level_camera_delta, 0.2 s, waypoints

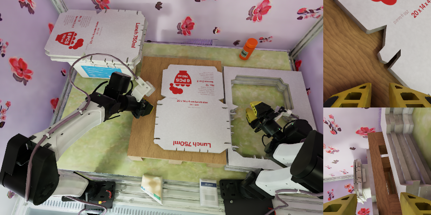R 353 696 317, -47 14 87, 4 99 -14, 43. L -57 682 320, 65 72 26, 60 -27 -75, 16. Camera 803, -1 91 41, 100 2 0

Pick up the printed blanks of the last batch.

R493491496504494503499 L503478505526524485492
